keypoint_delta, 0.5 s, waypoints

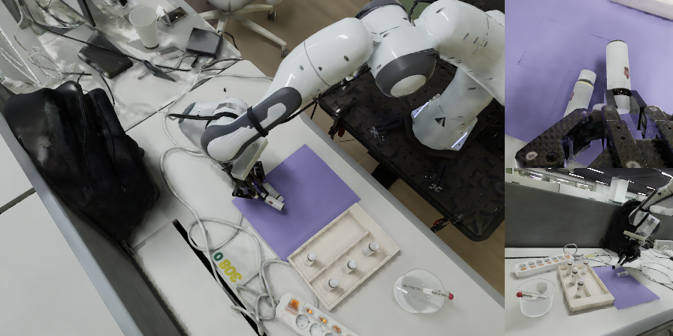R 38 977 387, 59 73 -36, -51 -2 -86, 20. Camera 1041, 1 90 44, 100 -1 0

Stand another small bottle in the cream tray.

R504484503494498483513500518
